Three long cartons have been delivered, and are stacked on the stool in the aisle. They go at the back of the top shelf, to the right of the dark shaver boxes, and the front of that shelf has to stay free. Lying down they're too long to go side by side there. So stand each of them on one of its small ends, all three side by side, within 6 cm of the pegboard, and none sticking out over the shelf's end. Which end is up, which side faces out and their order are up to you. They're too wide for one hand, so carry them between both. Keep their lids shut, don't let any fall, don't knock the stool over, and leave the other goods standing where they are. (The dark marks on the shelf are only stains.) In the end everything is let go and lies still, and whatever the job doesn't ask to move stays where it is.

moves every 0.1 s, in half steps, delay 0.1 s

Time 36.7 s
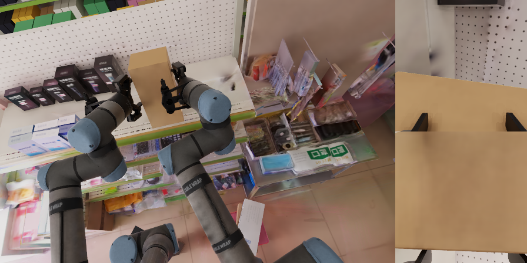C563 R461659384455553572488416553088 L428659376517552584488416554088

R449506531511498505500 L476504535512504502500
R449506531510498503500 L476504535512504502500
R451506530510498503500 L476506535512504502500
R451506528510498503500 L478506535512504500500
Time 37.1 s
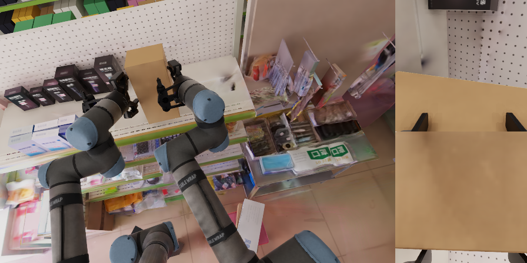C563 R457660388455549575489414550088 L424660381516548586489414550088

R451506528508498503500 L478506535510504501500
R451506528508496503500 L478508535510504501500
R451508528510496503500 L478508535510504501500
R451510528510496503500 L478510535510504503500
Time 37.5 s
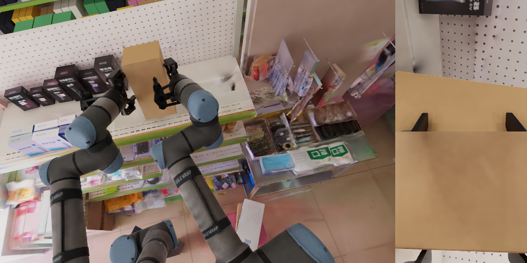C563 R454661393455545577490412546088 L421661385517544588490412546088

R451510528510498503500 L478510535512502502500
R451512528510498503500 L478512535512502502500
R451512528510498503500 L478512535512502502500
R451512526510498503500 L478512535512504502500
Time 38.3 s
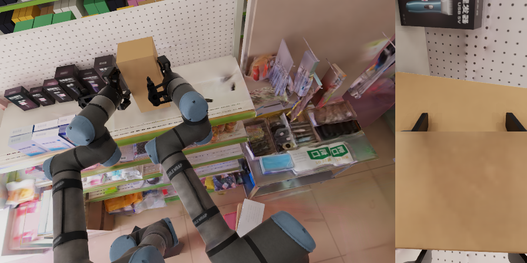C563 R447664401455537581492408538088 L413664394516537592492408538088

R451514526510496503500 L480514535510504503500
R451514526510496503500 L482514535510504503500
R451514526510496503500 L482514535512504502500
R451516526510498503500 L480514535512504502500
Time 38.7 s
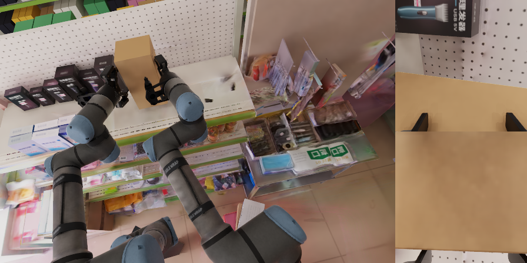C563 R443666406455533583493406534088 L410666399516533593493406534088

R451516526510498503500 L482514533512504502500
R451516526510498503500 L482514533510504501500
R451516528510498503500 L482516533510504501500
R451516528510496503500 L482516535510504501500
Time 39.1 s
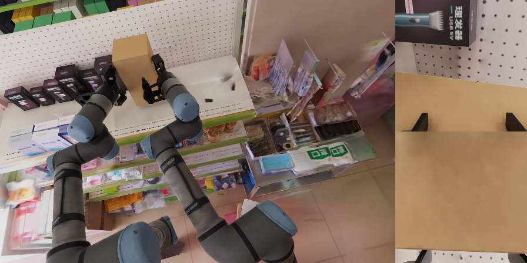C563 R439668410455529584494405530088 L406668403516529594494405530088

R451514526510496503500 L482516535510504501500
R453514526508496503500 L484514534508504501500
R454512522508496503500 L486512532508504501500
R456512520506498503500 L488512530506504501500
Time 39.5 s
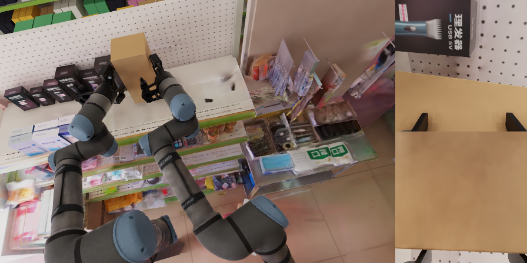C563 R436670414455526585495404526088 L403670407516525595495404526088

R458510517506498501500 L489510528506504501500
R460510515 L491510523506504501500
R461508511 L495508521506504501500
R465510509 L496510517
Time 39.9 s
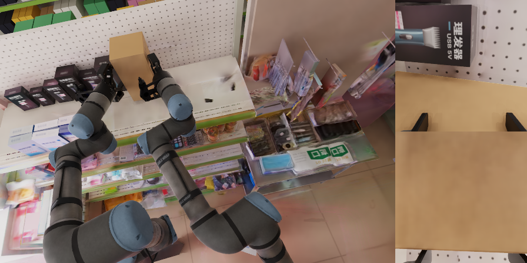C563 R434672418455523586495403524088 L400671411516523596495403524088

R469510506502496502500 L500510514
R470512504 L502512512
R472512502 L503512510
R472512500 L505512507
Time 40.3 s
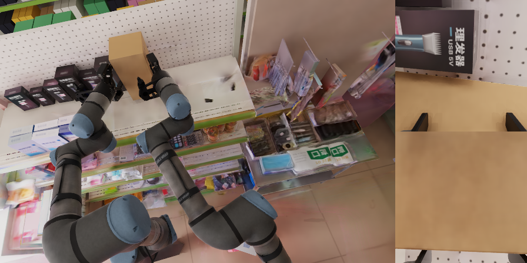C563 R432673420455523586495403523088 L399673413517522596496403523088

R473510497 L505510507
R473508497 L507510505
R473508497 L507508505
R473506495 L507508505
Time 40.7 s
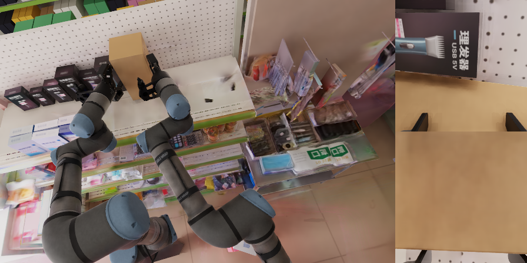C563 R431675421455522587496403523088 L398675414517522596496403523088

R475506495 L507506505
R475506495 L508506503
R475504493 L508506503
R475504493 L508504503
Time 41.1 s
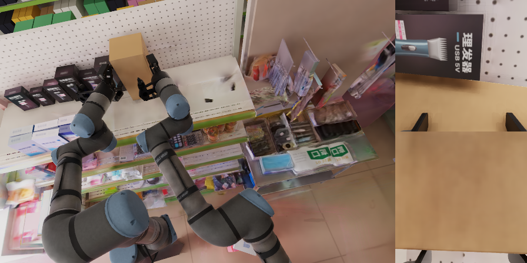C563 R431676422455522587496403523088 L398676415517522596496403523088

R475502493 L508504503
R477504491 L510504501
R477504491 L510504501
R479504491 L510504499
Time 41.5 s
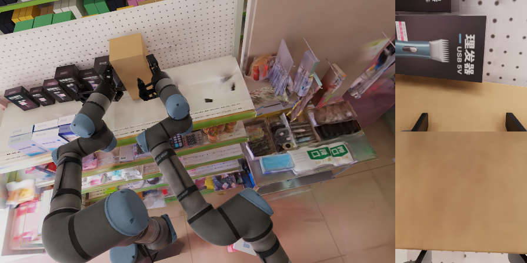C563 R431677422455522587496403523088 L397676415517522596496403523088

R479506491 L512506498
R479506491 L512508498
R479508491 L512508498
R478508489 L512508498
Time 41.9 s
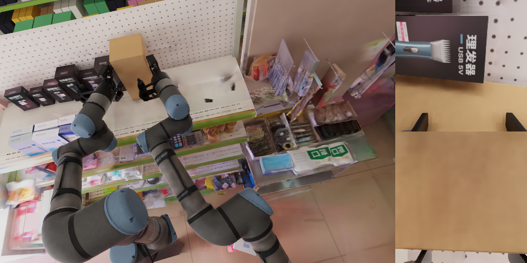C563 R430677422455522587496403522088 L397677415517521596496403522088

R478506489 L512506498
R478504489 L512504498
R478500489 L512500498
R478498489 L512500498
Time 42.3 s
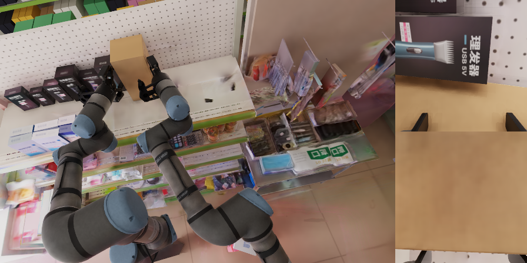C563 R430678422455522587496403522088 L397678415517522596496403523088

R478498489 L514498498
R478498489 L514498498
R478498489 L514498498
R480498488 L514498498
R480498488 L514498498
R480498488 L512498498
R480498488 L512498498
R478498489 L512498498
R479498491 L512498498
R487498492 L505498495
R493498493 L497498494
R501498494 L491498493
R507498495 L485498492
R516496486 L490498481
R521496477 L492498471498500500500
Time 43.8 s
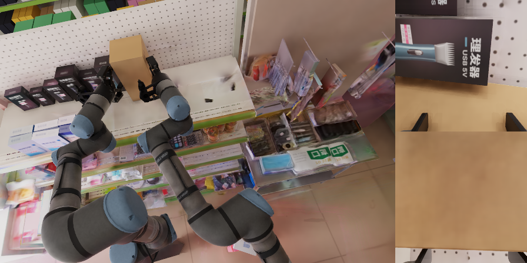C563 R430679422454522586496403522088 L396678415518521596496403522088

R526494470498498498500 L497498460
R530492464 L500498456496498499500
R531492460496498499500 L502498451
R531492458 L504498449494496499500
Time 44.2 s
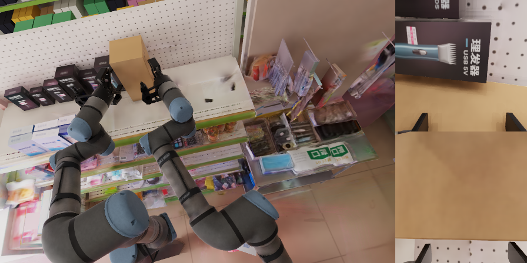C563 R432679419453523585495403523088 L396678411518522596496403523088

R531492456494498499500 L504498449494496499500
R529492456 L504500449494496499500
R529494458492498499500 L506502451494496499500
R529496460492496499500 L508504453492496499500
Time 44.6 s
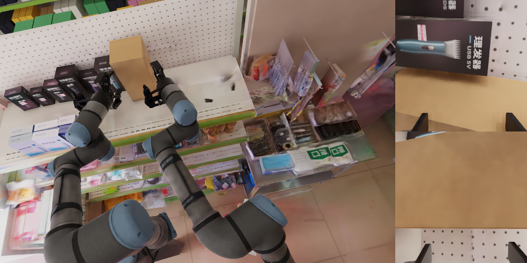C563 R436679414453525584494403525088 L397677405517524596495403525088

R531498460490496499500 L512506452490496499500
R531500460490496499500 L514506452490496497500
R531500460490496497500 L514508452488496498500
R531502460490496497500 L514508452488496498500
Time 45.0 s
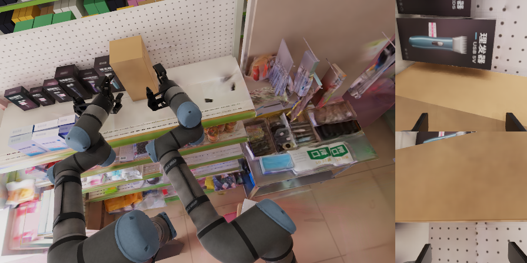C563 R439679409451528583493405529088 L398678400516527595494404529088

R533502459490496497500 L514508452488496498500
R531502462488496498500 L514508452488496498500
R531504462488496498500 L516510454488496498500
R532506464488496498500 L518512453488496498500
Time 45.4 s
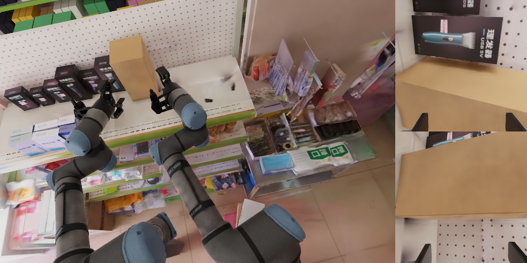C563 R442680404450533580492406533088 L400679394515532594492406533088

R532506464488496498500 L520514455488496498500
R534508463488498498500 L520514455488496498500
R534508463488498498500 L522514455488496498500
R534508463487498496500 L522514455486496498500
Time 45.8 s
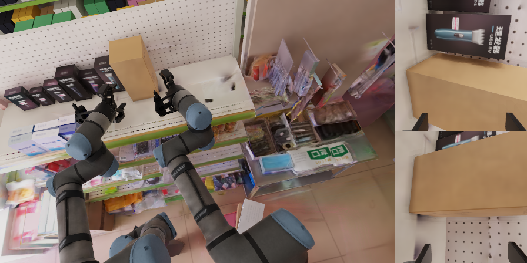C563 R446681400449537578490408538088 L402680389514536592490408538088

R534508463485496496500 L522516455486496498500
R532508464485496496500 L522516455486496498500
R532510464485496496500 L523516457487496496500
R532512464488496498500 L523518457487496496500
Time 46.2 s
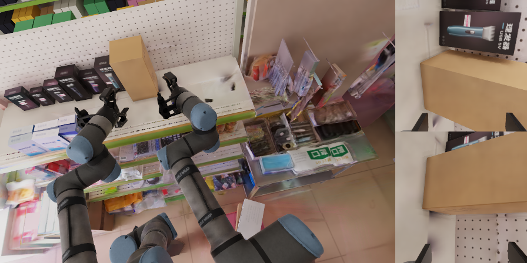C563 R449682396449543575488410543088 L405681384513541590489410543088

R534512463488498498500 L525518459487496496500
R534514463488498498500 L525520459487496496500
R534514463487498496500 L525520459487498496500
R534514463487498496500 L525520459485498496500
